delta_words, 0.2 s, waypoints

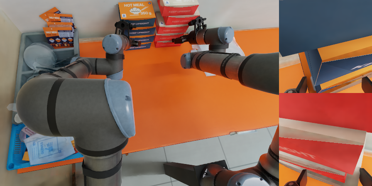R 299 706 665, -45 71 54, 85 15 51, 86. L 5 704 614, 24 71 66, 97 -15 -20, 87. Camera 770, 8 92 38, 100 -9 0

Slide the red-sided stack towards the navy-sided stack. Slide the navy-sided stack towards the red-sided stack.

R left 6 up 1 near 2 tipaway 0 open 1 L right 8 down 1 tipaway 0 open 1
